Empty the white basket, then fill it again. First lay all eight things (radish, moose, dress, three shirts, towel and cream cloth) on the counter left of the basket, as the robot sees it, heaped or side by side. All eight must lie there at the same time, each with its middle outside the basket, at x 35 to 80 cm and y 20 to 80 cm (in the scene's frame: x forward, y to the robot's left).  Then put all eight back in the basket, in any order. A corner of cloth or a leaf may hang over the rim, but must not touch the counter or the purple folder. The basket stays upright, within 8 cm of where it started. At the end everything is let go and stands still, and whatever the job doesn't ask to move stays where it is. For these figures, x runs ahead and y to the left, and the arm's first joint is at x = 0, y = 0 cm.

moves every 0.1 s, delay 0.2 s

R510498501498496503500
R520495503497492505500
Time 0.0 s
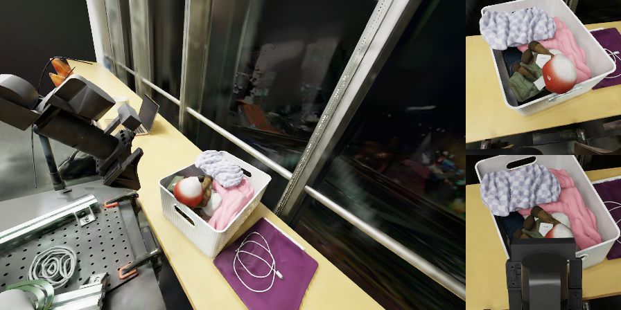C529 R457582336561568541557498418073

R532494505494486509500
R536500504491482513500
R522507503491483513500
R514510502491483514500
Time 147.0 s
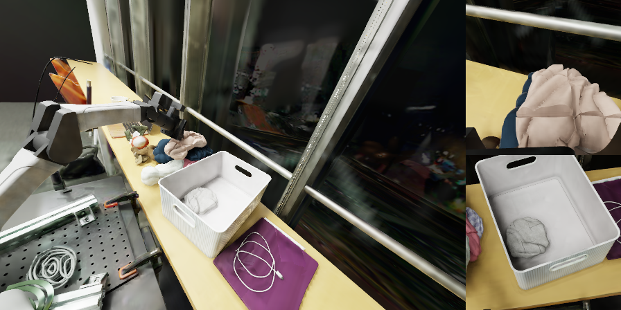C529 R456599438539554575589500454051

R499513499
R499501499501500500515
R500492501502500499515
R500488501503500499515
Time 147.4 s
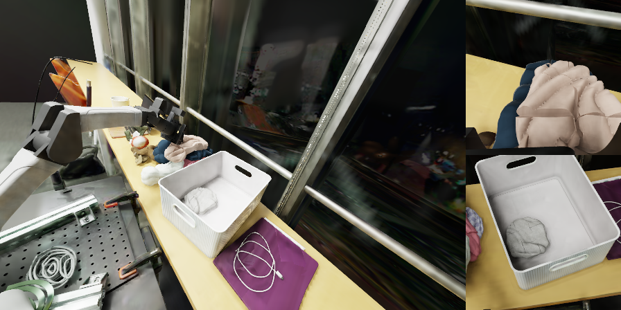C529 R456605438538556573589500454051

R500489500
R499491499
R498493497
R498493497
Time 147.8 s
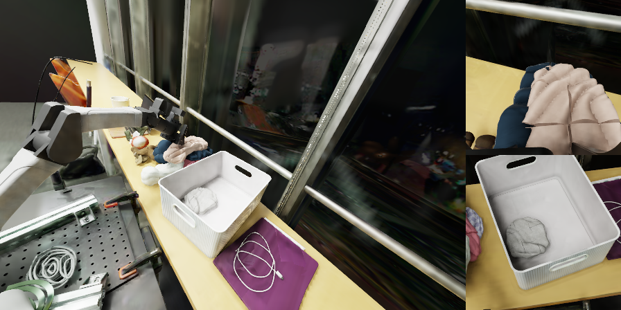C529 R456604439539554574589500454066

R499493497
R499477498502500499500
R498464498503499499500
R499444499507499496500
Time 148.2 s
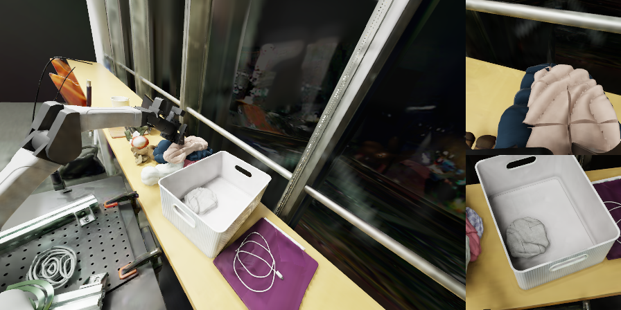C529 R456603438539554575589500454066

R500427499511500494500
R507428486510499496500
R516436473507499498500
R522463462500499502494
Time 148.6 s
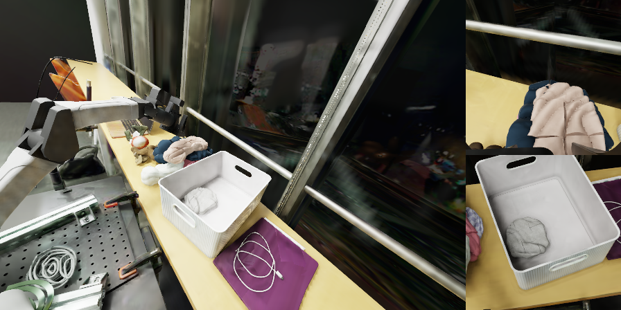C529 R456589439541547579589501454066

R529488457495499505494
R530509455490499507500
R517519468490497507500
R511522470489496508500
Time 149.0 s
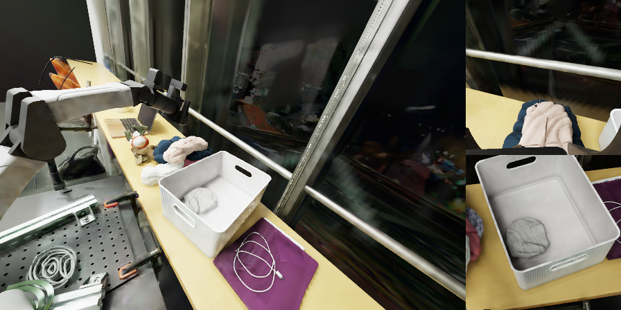C529 R463572429542540581588504452058

R510521468489495508500
R513518462490495509500
R511512468492496507500
R515510465493497506494
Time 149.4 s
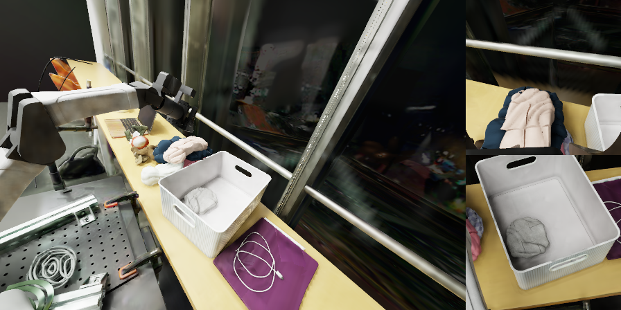C529 R470576420539549578588506452060

R514512465493497506494
R515515463492496507500
R511515470493496506505
R512520468492497507500
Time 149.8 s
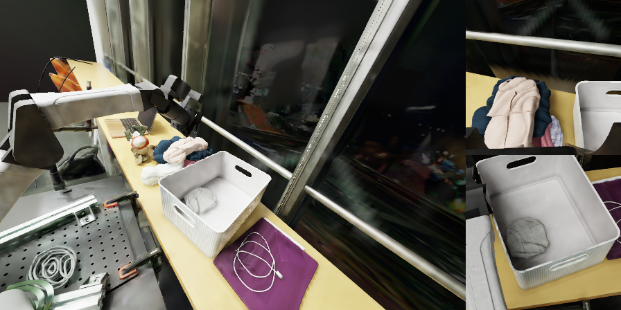C529 R476577409537554576587509452052

R512521468492496507500
R514525465492496508500
R511522472493497506500
R513526472493497506494
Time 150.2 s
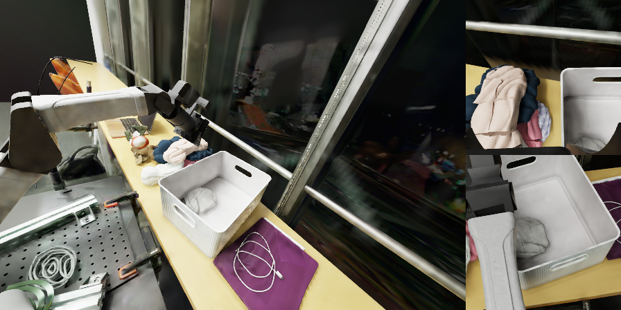C529 R482580400534560573587511451054

R512532473492496507494
R513539469491496509500
R511538474491497509500
R513545474491497510500
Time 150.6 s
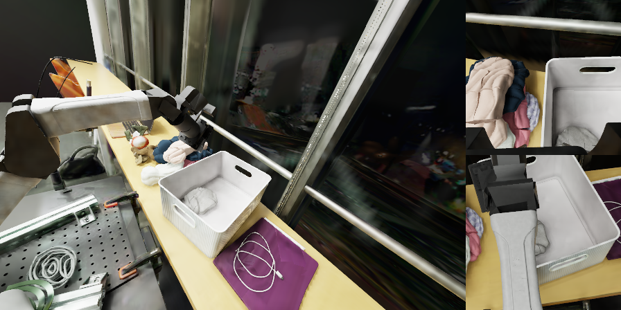C529 R487582391532563571586511451046

R512550476490497510500
R511550478491497510500
R511546478492497509500
R507537485493497508500
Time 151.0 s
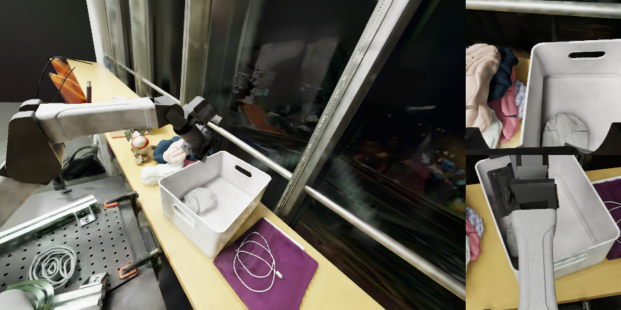C529 R491588383529568567586512450048

R505536487494497507495
R503535490494497507495
R504533490495497507500
R504534489495498507500
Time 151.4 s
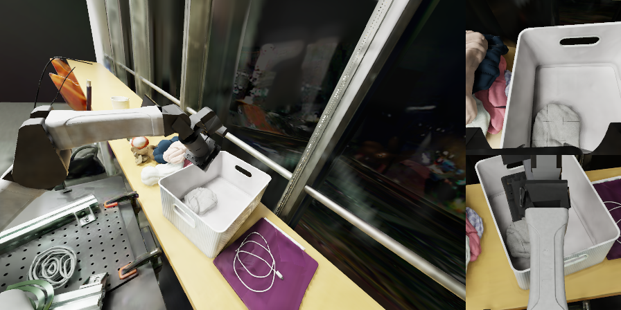C529 R494593378527572564585513449043

R505535489495498507500
R504532490495498507500
R503532490495498507500
R503533491495498507500
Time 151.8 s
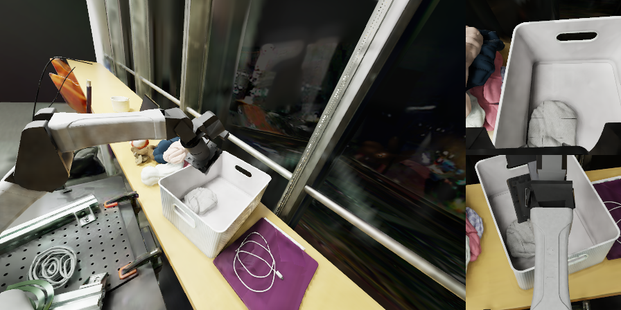C529 R496596375527573563585513450042

R503530492496498507500
R502526494497498506500
R501524495497498506500
R500521497498498505500
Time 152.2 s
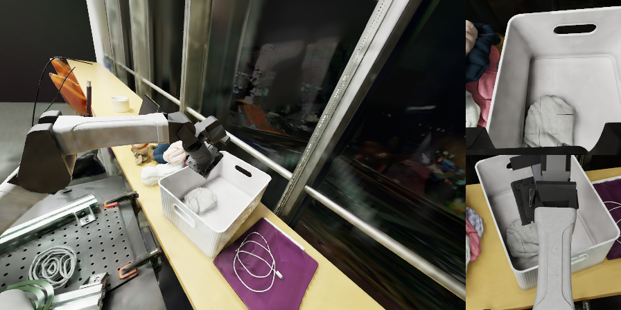C529 R496599374525575562585513449042

R500521497498498505500
R501521497498499505500
R501521497498499505500
R501520497498499504500
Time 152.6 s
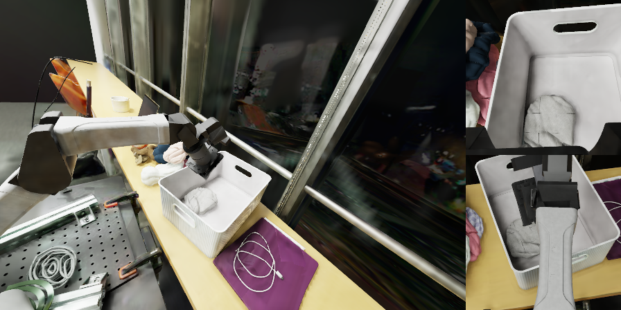C529 R496599373524575562585514450042

R500515498498499503500
R499506499
hold
R499498501
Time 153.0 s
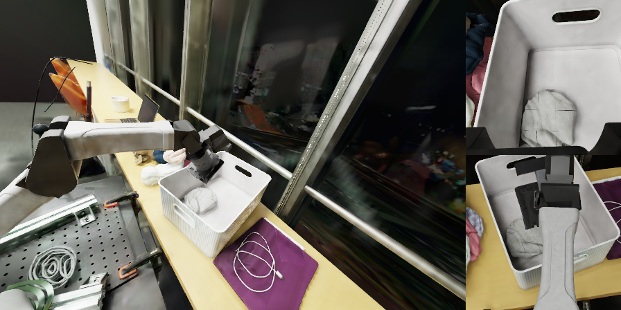C529 R497604372521577560585516450042

R500498501
R500498501
R500498501
R500498501
R500498501
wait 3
R500511503498500501500
R501523505497501502500
R502537507495501503500
R504549508494502504500
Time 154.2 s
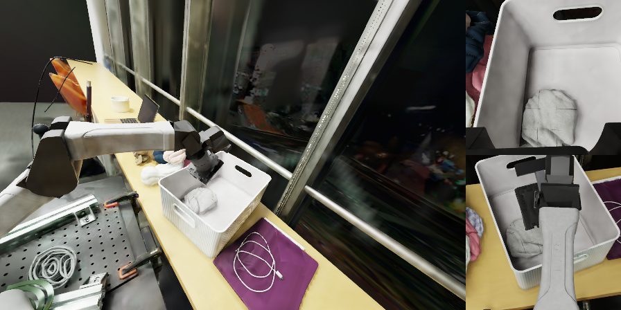C529 R497605372520577560585516450042

R503552509493502504500
R502553510493502504500
R503551510494502503500
R505544510495502501500
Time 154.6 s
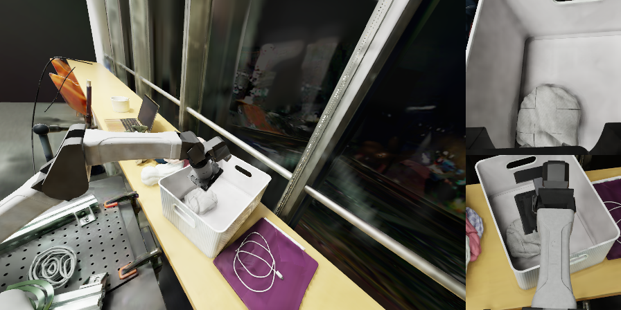C529 R497616374517581557585518450042

R506537510497503500500
R507530511498503499500
R508527512499503498500
R508527513499502498500
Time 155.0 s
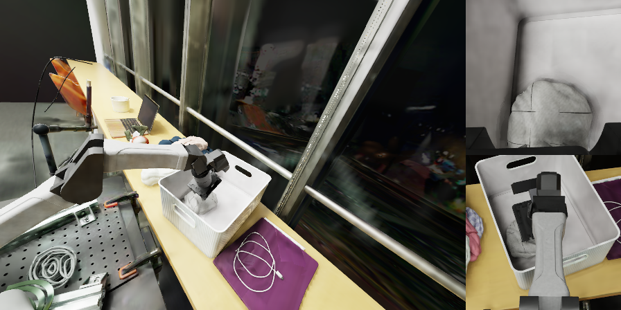C529 R497629377513584553584519449042

R508528513500502498500
R508520511500502498500
R507513509500502497500
R507506506500502497460
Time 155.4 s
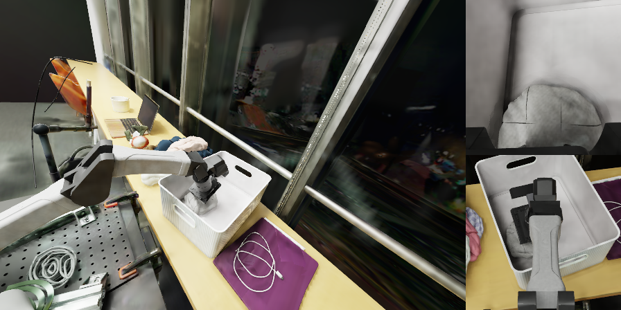C529 R497637379513584552584519449042

R507503505501502497460
R506503504500502498470
R505503504500502498473
R504503503500502498473
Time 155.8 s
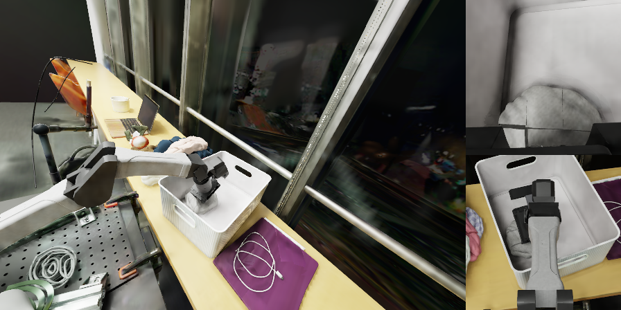C529 R498639380513584552584518449028

R503504502500502499473
R501491500501502499490
R498477498502501499490
R494456496503501498490
